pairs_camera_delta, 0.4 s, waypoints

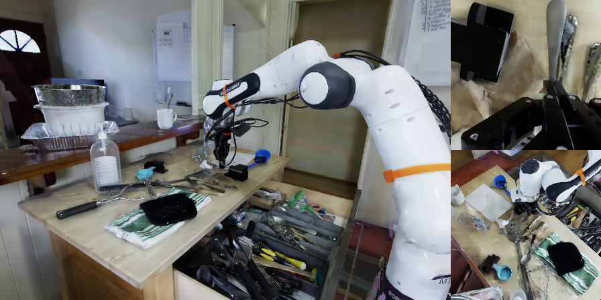R -13 64 1071, -1 95 30, -36 28 -89, 6. Camera 464, 2 -95 -30

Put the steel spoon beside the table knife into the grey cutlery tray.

position x=+172 y=+13 z=-52 rotation rx=-0.6 ry=+5.9 rz=+2.7 grip=-6
